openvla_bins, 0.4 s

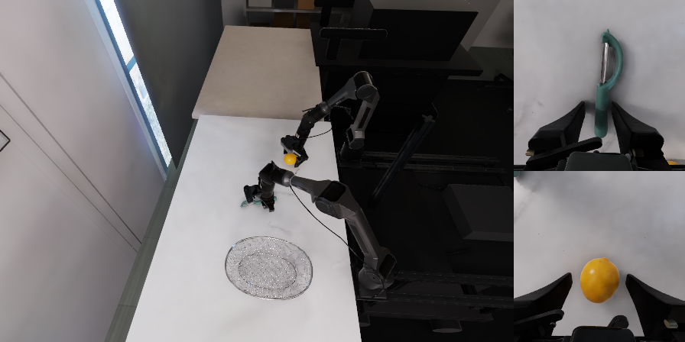R 167 -61 1290, -25 70 67, -47 -69 55, 92. L 32 133 1152, -6 58 81, -28 -79 54, 45. Camera 1001, 0 -62 -78

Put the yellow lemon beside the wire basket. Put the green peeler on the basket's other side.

128 128 128 127 129 129 127 128 128 128 126 128 128 1
